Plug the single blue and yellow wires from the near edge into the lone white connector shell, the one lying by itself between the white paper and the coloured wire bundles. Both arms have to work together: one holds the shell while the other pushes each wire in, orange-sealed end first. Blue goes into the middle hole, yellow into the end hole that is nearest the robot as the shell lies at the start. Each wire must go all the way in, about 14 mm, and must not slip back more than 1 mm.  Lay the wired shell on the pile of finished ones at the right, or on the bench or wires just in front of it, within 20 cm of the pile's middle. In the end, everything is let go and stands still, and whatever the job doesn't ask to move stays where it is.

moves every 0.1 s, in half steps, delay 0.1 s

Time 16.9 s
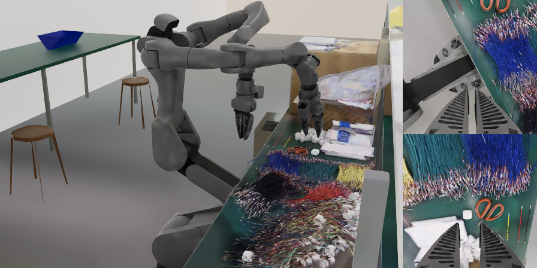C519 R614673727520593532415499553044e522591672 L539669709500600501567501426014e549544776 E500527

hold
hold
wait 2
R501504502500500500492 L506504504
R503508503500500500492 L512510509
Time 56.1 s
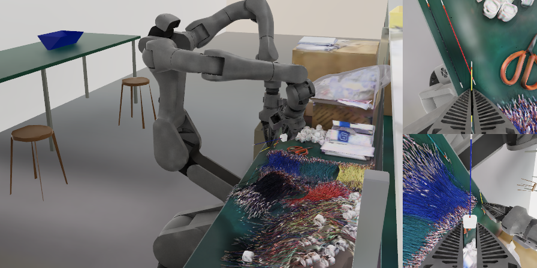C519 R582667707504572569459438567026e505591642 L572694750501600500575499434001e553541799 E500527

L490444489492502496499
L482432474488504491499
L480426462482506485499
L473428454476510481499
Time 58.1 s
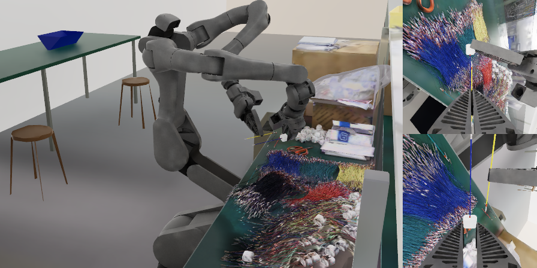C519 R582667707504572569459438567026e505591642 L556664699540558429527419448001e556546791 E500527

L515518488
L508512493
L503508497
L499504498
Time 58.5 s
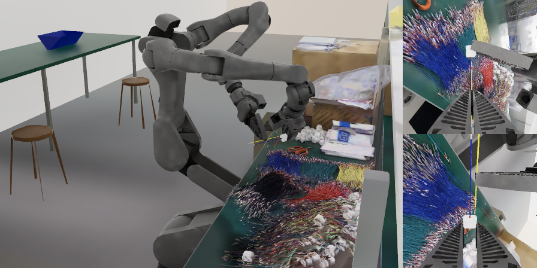C519 R582667707504572569459438567026e505591642 L559666696540559429527419448001e556548789 E500527

hold
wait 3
L503504501
L506504504
L510502505
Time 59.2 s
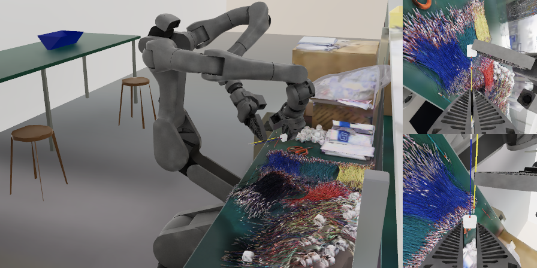C519 R582667707504572569459438567026e505591642 L559667696539559429527419448001e556548789 E500527

L511498502
L509496501
L504496501
hold
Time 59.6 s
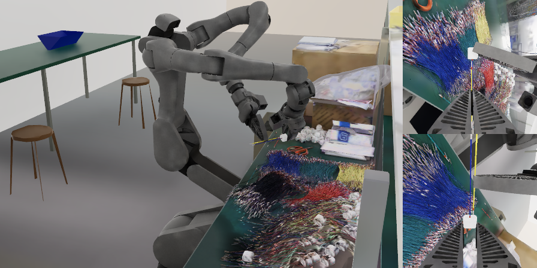C519 R582667707504572569459438567026e505591642 L560667697539559429527419448001e556547790 E500527

hold
hold
L504496501
L505496502
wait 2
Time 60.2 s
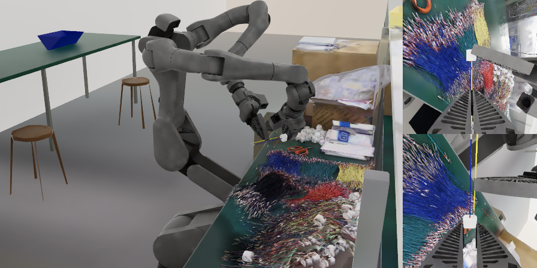C519 R582667707504572569459438567026e505591642 L561667697540559429527419448001e556547791 E500527

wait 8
L503502501
L504502501
L504500501
L507498502
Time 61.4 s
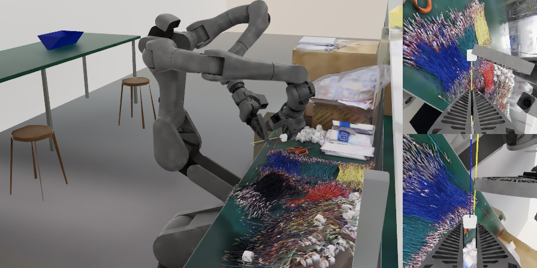C519 R582667707504572569459438567026e505591642 L561667698539559429527419448001e556547791 E500527

L507500502
L504500501
hold
hold
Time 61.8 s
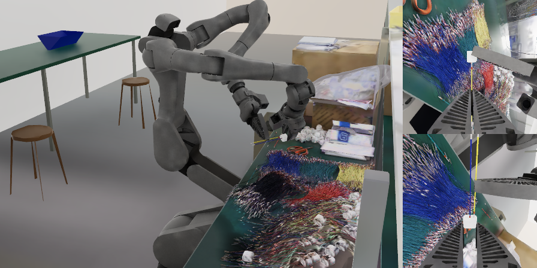C519 R582667707504572569459438567026e505591642 L561667698539559429527419448000e556546792 E500527

hold
L504500501
L507502502
L510502503
L510500503
L510498503
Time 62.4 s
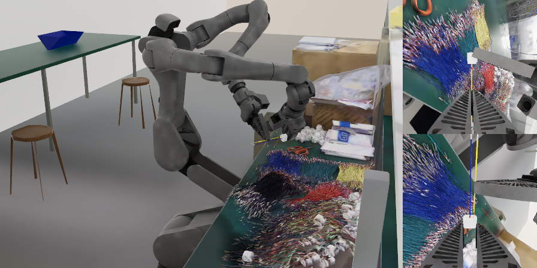C519 R582667707504572569459438567026e505591642 L562667698539559429527419448000e556546792 E500527

L509500501
L509500501
L510500503
L510500505
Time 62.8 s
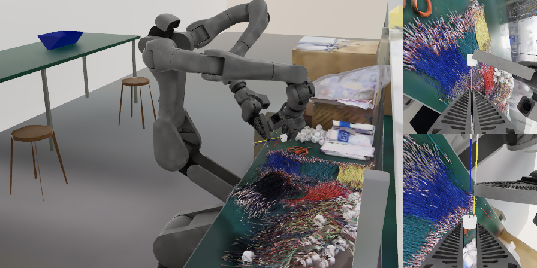C519 R582667706504572569459438567026e505591642 L563667699539559429527419448000e556545793 E500527

L512500504
L507500502
L504500501
L504500501
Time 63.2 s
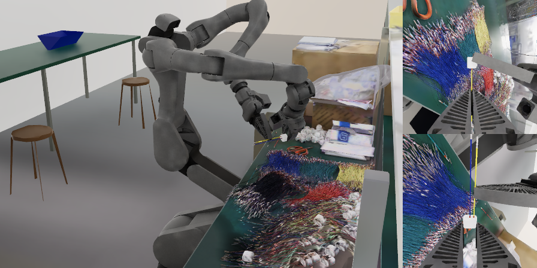C519 R582667706504572569459438567026e505591642 L564667699539559429527419448000e555545794 E500527

hold
L504500501
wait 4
L502500499500498500514
L502500499500498500513
L503502501500500500510
L499504503
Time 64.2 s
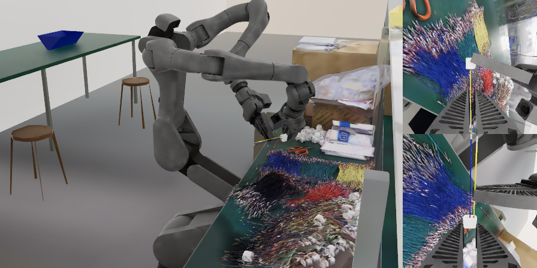C519 R582667707504572569459438567026e505591642 L565667699540559429527419448011e555545794 E500527

L497500497
L497498497
L493494505
L491490512
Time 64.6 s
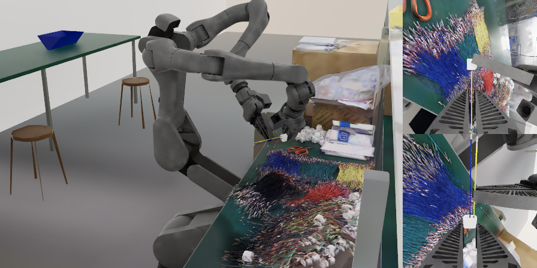C519 R582667707504572569459438567026e505591642 L564667700540559429527419448011e555544795 E500527

R495502487 L489480527503500503500
R490502472496500499490 L486472537508500504500
R483506440490502495490 L489462542518500508500
R478504419487502494490 L496458548526498514500
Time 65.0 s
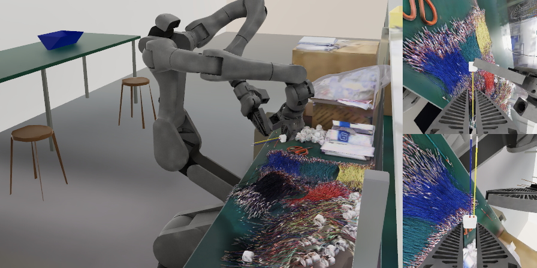C519 R580667703504573568459439568026e503590640 L561663705537563432529423444011e551537800 E500527

R469506394483502493490e444464456 L506454536529498515500
R465502383480502492490e435458455 L513458525529500515500
R471492377481502488490 L520464514526500512500
R468496375481502488490 L518470508520500510500
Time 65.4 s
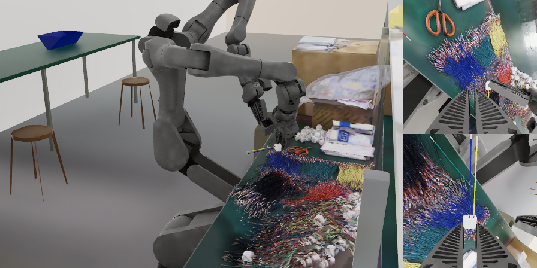C519 R573670682507581559458449575026e492585632 L561658713529581449538441429011e537521809 E500527

R463500379481502490490 L513482506518500508500
R463500379482502492490 L510490505516500509500
R464502381482502491490 L508494504511500507500
R464502381481502490490 L505496502508500504500
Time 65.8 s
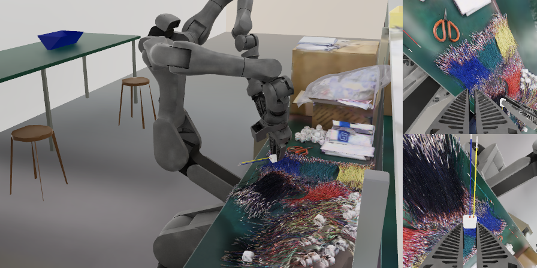C519 R564671658512587547456462582026e478582625 L563654715523588459542453422011e532517808 E500527

R464502381481502490490 L503498501
R464502381482502491490e437490489
R463504384482502491490e440492494
R472496380481500488490
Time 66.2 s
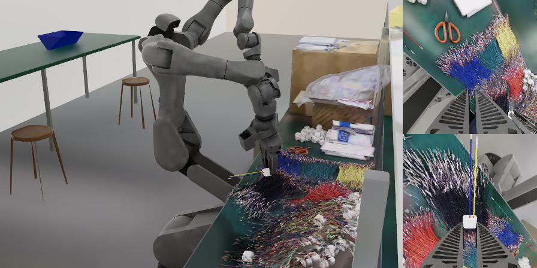C519 R555674633517592535456476586026e465581623 L564654715522589461542455421011e531517807 E500527

R469500384481500490490
R465506383482502491490
R463512384484502491490
R461518384484502491490
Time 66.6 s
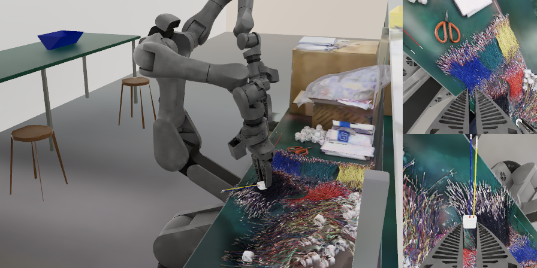C519 R548675609522595522455490589026e455583622 L564654715522590461542455421011e531517807 E500527

R468536403487502494490e472502504
R472550421492500496490e488498502
R501534442495500493490
R497548467
